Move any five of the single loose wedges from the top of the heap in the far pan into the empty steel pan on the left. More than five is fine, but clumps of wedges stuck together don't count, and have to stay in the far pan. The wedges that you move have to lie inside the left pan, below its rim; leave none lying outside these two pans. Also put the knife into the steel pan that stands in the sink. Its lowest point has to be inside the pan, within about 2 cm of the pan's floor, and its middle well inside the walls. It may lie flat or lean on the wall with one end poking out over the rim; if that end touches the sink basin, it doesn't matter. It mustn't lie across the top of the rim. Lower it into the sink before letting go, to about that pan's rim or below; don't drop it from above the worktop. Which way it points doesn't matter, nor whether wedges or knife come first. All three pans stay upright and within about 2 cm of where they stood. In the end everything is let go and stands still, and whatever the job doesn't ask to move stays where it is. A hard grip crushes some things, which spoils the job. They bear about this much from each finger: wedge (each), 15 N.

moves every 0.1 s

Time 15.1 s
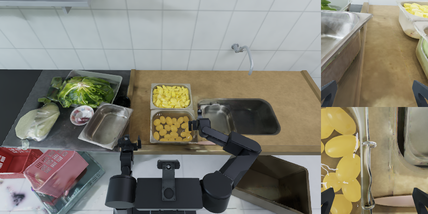C556 R567770389501595531600499500099e627723335 L453767372502536593600497499099e440792263

L502488500490509504500
L504477499479518507500
L498452507484522511500
L500451507485522511500
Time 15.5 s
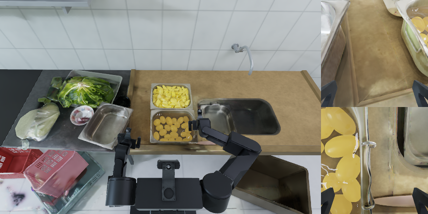C556 R567770389501595531600499500100e627723335 L457760372521562576597498475100e421783285

L501464506482521511500e367388584
L501473503479525517500e378360576
L504477510478520517500
L507475524482512514500
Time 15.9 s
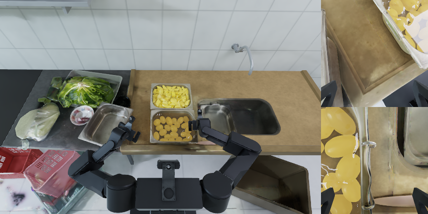C556 R567770389501595531600499500100e627723335 L461748373530583546584500446100e386741315

L529488537485504507500e512428571
L531495553492494508500
L543504556492494506500
L552507555492495504500e557475564
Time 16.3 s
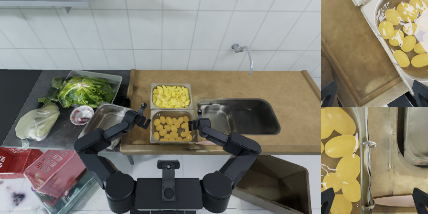C556 R567770389501595531600499500100e627723335 L473745389523590536586499448100e395722339

L546506556492493504500
L544504557491492504500
L547506557491492503500
L546507556491493504500e570473537
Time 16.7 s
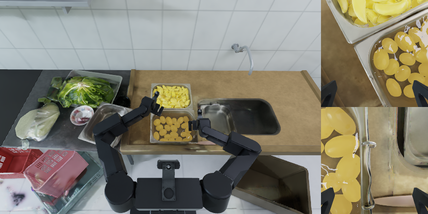C556 R567770389501595531600499500100e627723335 L491747410515594529590500456100e419715357

L544506556491492504500e575468531
L541503559493491506500
L537511550493491503500
L531521541493492503500
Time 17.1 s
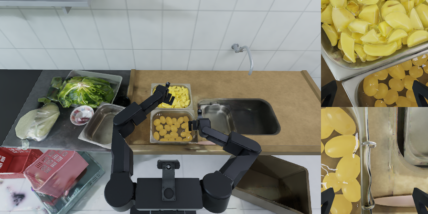C556 R567770389501595531600499500100e627723335 L510751432508598520593500462100e449705367

L514531523494494502500e548495503
L501534510497495501500e522503501
L490520505500497503500
L495510501
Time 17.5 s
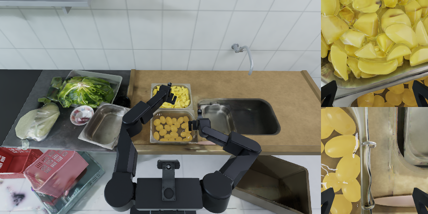C556 R567770389501595531600499500100e627723335 L513758436507598518594500467100e460705368

L499505499
L499505499
L499505499
L499505499
L499505499
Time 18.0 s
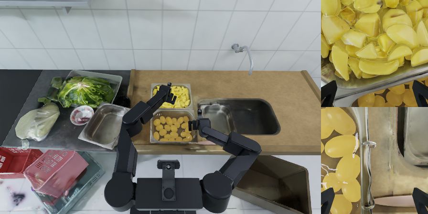C556 R567770389501595531600499500100e627723335 L513758437506598518594500467100e460705368

L499504498
L500503498
hold
hold
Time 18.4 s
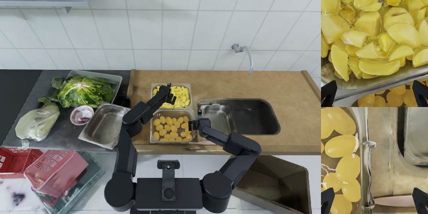C556 R567770389501595531600499500100e627723335 L512759436506598517594500467100e461706368

hold
L506515503
L511531505
L510533501
L507524497
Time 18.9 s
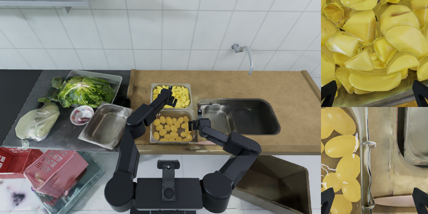C556 R567770389501595531600499500100e627723335 L515769437506598517594500467100e465710368

L502510501
L501507502
L504509499
L506510497
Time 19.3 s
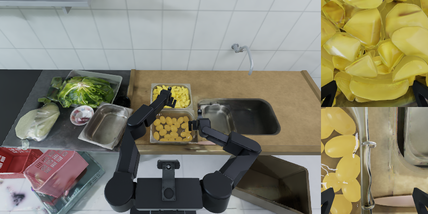C556 R567770389501595531600499500100e627723335 L514772438506598518595500468100e466711367

L507506498e508497500
L507507497e508496500
L505503497
L505503496
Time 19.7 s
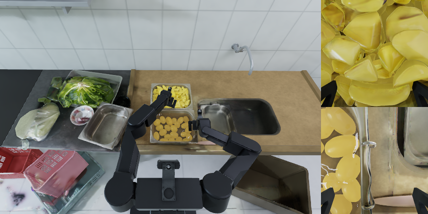C556 R567770389501595531600499500100e627723335 L514773439505598519595501468099e467710367

L505503496498501499495
L506503496498501499495
L505503496
L503503497
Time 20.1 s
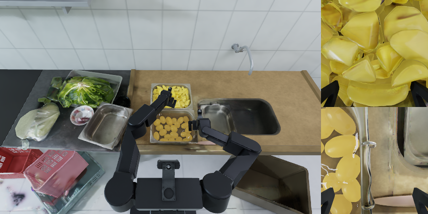C556 R567770389501595531600499500100e627723335 L515773439506598519595501468094e467710367

L503503497
L503502497
L503502497499500500495
L504502497499500500495
L503502497
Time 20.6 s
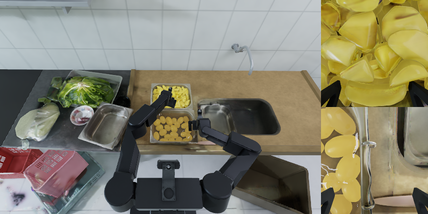C556 R567770389501595531600499500100e627723335 L515773439506598519595501468089e468710367

L502502498
L501502498
L501502498
L502502498499500500494
L502502498499501500494
L501502498
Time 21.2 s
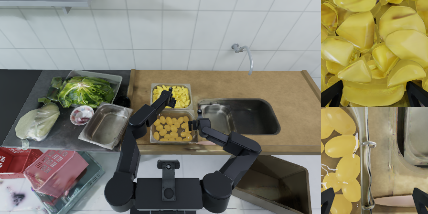C556 R567770389501595531600499500100e627723335 L516773438506598519594501467083e468710367

L499502499
L499502499
L499502499
L499502499499499500495
L499502498499499500495
L499502499
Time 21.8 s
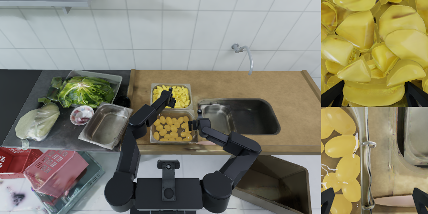C556 R567770389501595531600499500100e627723335 L516773438506598518595501467078e468710367

L499502499
L499502499
L499502499
L499502499500500500495
L499502499500500500495
L499502499
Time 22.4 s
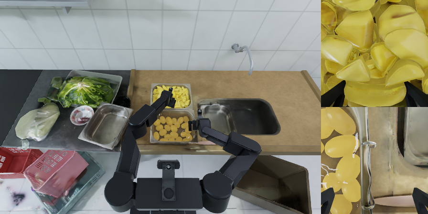C556 R567770389501595531600499500100e627723335 L516773438506598518595501467074e468710367

L498502500
L498502500
L498502500
L499502500
L499502500
hold
L499502499
L499502499
L499502499
L498502500
L498502500
L497497501
L497493501
L496485502
L496478502
L497463503
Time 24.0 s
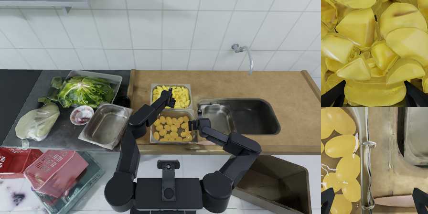C556 R567770389501595531600499500100e627723335 L515772437505599516595501468075e468709367

L498450504
L500456506503501499500
L500471508504501498500
L498488505
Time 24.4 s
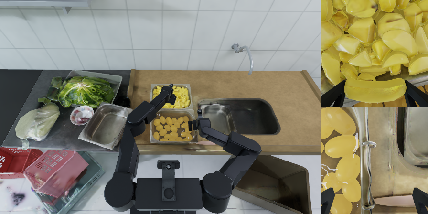C556 R567770389501595531600499500100e627723335 L516762437504598517594501467074e466703368

L496490505
L496490504
L497490504
L497494503
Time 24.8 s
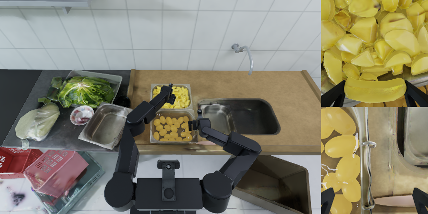C556 R567770389501595531600499500100e627723335 L514762438504599517594501467074e466703368

L499496502
L501496501
L500496501
L500497501
L500497501
L500497501
L500497501
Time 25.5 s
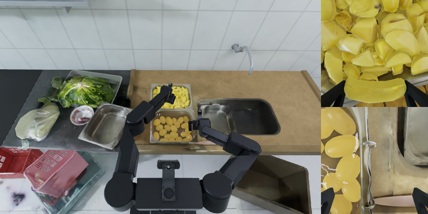C556 R567770389501595531600499500100e627723335 L514761438505598517595501467074e465703368

L500498501
hold
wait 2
L481498496
L461496491
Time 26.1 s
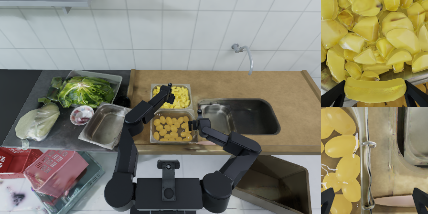C556 R567770389501595531600499500100e627723335 L513761437505598517594501467074e463703368

L439494487
L435495483
L440495478
L445496476e439491481
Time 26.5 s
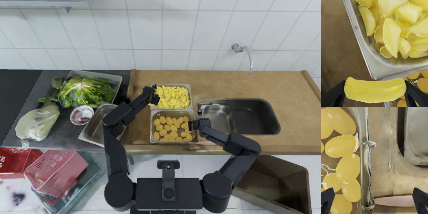C556 R567770389501595531600499500100e627723335 L484758431506598516595499469074e432702363

L443498474e441489477
L436496476501502503500
L436499474
L439503472
